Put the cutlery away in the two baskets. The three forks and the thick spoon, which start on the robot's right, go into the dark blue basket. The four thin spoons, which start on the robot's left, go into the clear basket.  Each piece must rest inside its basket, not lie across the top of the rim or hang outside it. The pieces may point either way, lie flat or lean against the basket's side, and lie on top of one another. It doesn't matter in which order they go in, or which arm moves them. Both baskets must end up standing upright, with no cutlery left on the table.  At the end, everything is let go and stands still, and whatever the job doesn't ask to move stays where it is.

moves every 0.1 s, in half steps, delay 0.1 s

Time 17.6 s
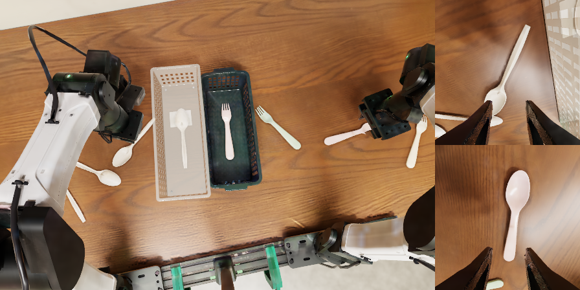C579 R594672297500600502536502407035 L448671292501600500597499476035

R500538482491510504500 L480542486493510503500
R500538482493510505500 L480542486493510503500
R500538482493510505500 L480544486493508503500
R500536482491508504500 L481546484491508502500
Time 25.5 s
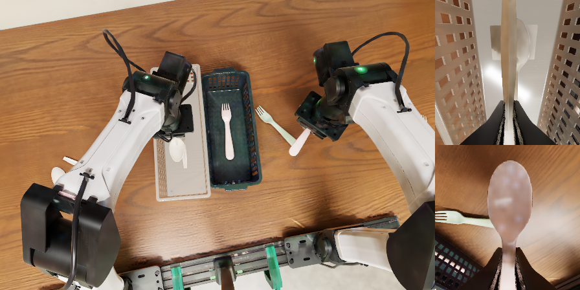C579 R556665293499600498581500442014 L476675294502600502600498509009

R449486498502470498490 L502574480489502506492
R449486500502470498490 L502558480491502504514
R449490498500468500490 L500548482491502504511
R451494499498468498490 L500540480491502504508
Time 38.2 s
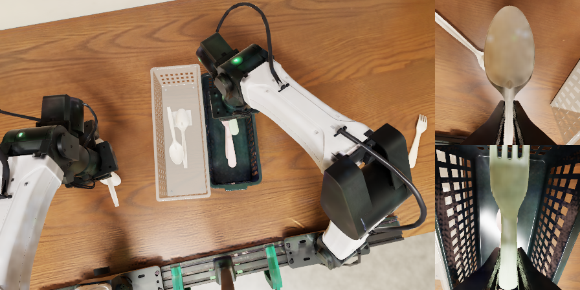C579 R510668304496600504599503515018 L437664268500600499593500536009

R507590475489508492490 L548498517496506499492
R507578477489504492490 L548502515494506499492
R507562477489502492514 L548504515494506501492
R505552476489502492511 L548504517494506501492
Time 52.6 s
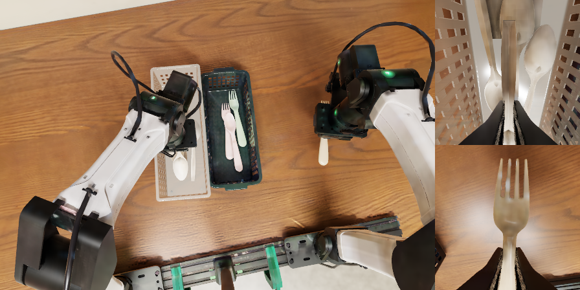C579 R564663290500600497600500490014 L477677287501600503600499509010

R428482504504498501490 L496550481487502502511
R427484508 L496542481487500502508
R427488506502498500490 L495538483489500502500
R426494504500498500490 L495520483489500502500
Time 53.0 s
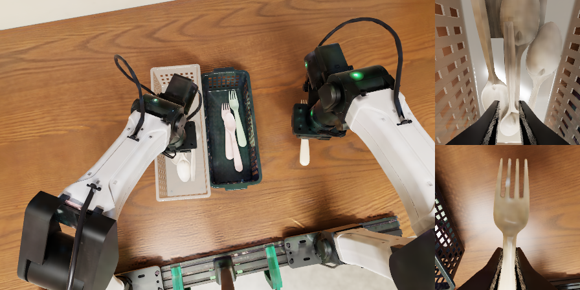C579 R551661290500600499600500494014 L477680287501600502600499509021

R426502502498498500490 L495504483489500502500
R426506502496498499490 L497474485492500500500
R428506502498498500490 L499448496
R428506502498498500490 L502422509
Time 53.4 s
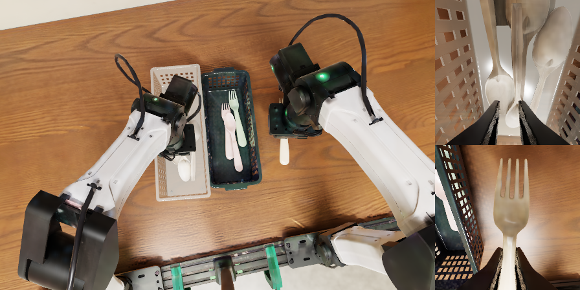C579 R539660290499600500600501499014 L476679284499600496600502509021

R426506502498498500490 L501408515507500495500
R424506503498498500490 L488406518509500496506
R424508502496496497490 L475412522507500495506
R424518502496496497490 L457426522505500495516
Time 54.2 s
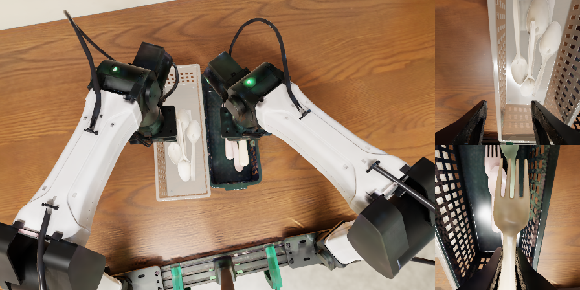C579 R515663290499600499600501506014 L467657287499600495600502509049

R486594497496496497490 L451426521511502496514
R504594489493496495490 L451426521517502495520
R509590483491496492490 L449426519524502494513
R507574485493496493490 L450420517527502495519
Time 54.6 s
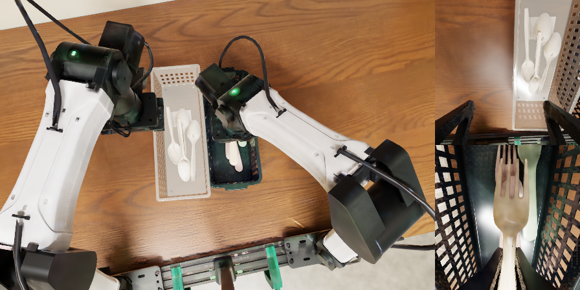C579 R511675292497600501600503507014 L460646291500600500600500509074

R507562485493498493490 L450418515529502496514
R507546487495498495514 L466442510519502498507
R507534487495498495511 L479466502511502498500
R507526487495496495508 L492486500
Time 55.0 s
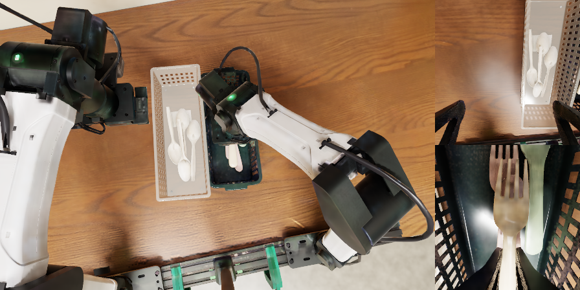C579 R511681291498600500600502507020 L453636293501599513600498508090

R506524489495496495500 L492492498
R506508489495496495500 L492492498
R506492489495498495500 L493492497
R503464493 L494492499
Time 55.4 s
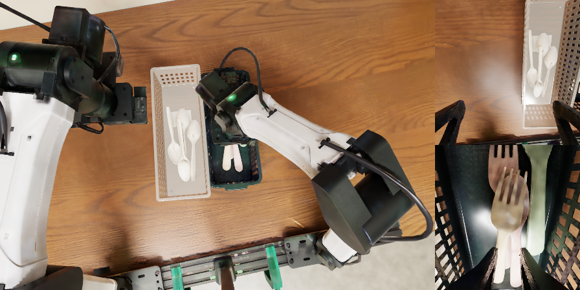C579 R511682291498600500600502507025 L453636293501599513600498507090

R498436500 L498492500
R492412511506498503500 L500494500
R491398517511498508500 L500496500
R502398521513498509505
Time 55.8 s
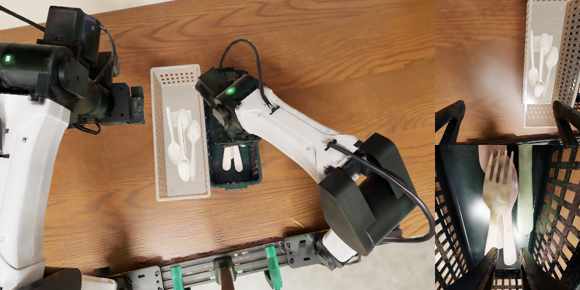C579 R513674288503600494600497508025 L452635293501599514600498508090

R516404523511498508505
R536420525509496506516
R551430532509498506513
R553428531509496506518
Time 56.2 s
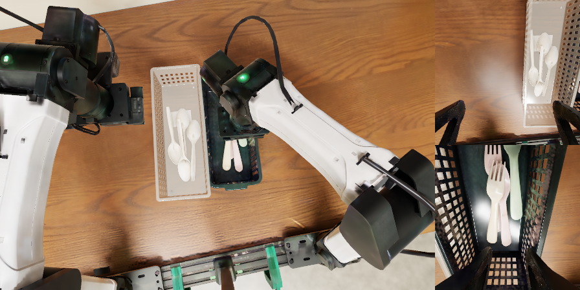C579 R517662290502600496600499507039 L452635292501599514600498508090

R549422530509494506513
R545418529511494506518
R546416527511494506513
R542420525515494507518
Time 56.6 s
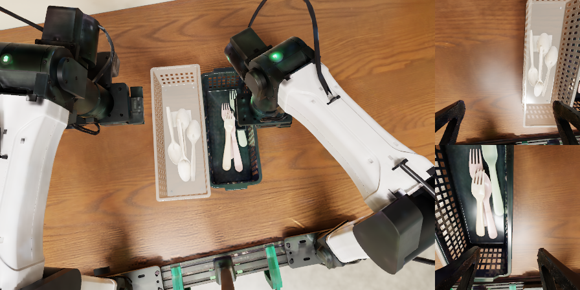C579 R524654293501600496600499506060 L452635293501599514600498508090

R536428523517494509512
R531438518517494507506
R520454512513494507500
R517460509511494504513
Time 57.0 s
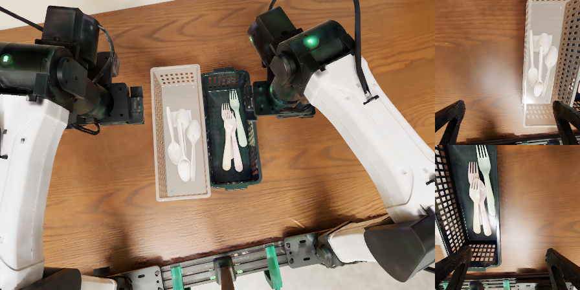C579 R531644296498600501600502507078 L452635293501599514600498508090

R517462509509496504512
R518460510511496504505
R518460510511498504500
R517460509511498504500
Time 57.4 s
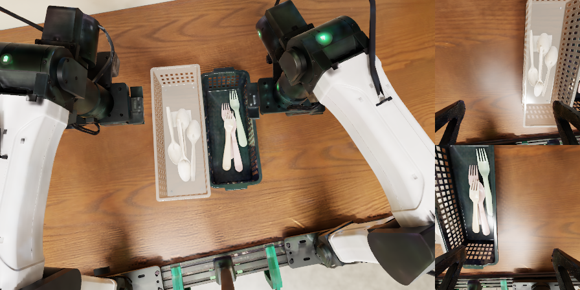C579 R532642297498600503600502508089 L452635293501599514600498508090

R517462509511498504500
R517464509511498504500
R515466507509498504500
R511470506509498504500
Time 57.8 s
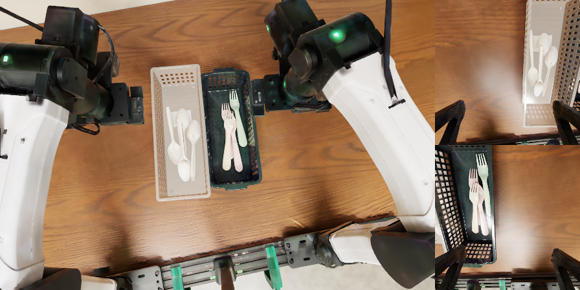C579 R534639297497600505600503508089 L452635293501599514600498508090

R507474503507498503500
R507476503507498503500
R507478503507498503500
R506478503507498503500
R506478503507498503500
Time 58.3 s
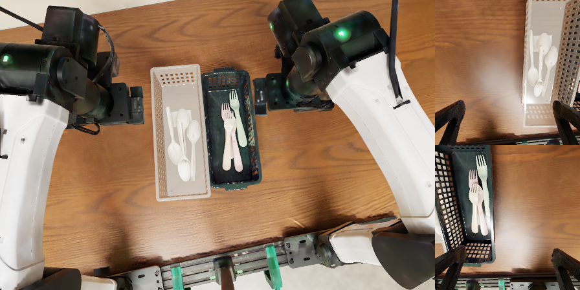C579 R535638298496600506600503508089 L452635293501599514600498508090

R504480503506498503500
R502488502
hold
hold
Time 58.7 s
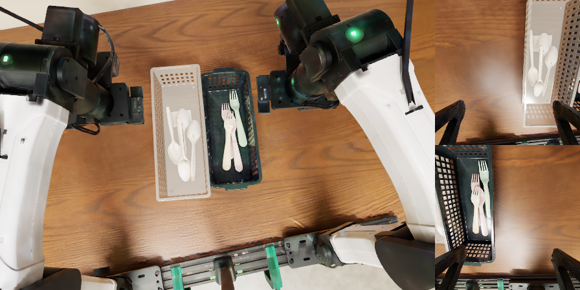C579 R535635298495599509600504509089 L452635293501599514600498508090

hold
hold
hold
hold
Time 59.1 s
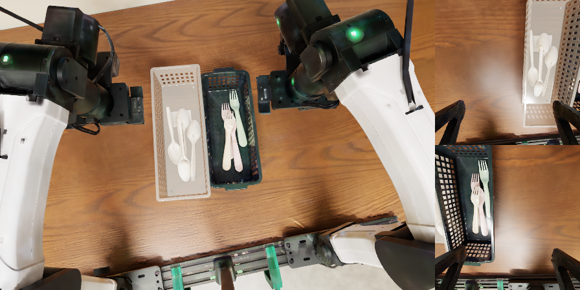C579 R535635298495599509599504509089 L452635293501599514600498508090

hold
hold
hold
hold
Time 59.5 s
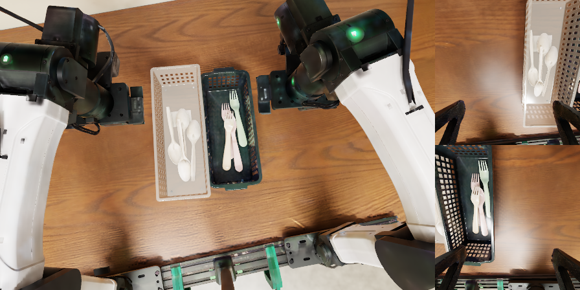C579 R535635298495599509599504509089 L452635293501599514600498508090

hold
hold
hold
hold
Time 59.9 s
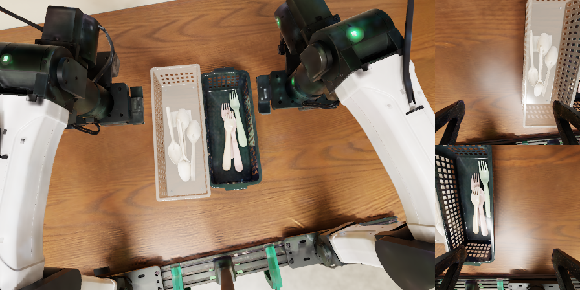C579 R535635298495599509599504509089 L452635293501599514600498508090

done
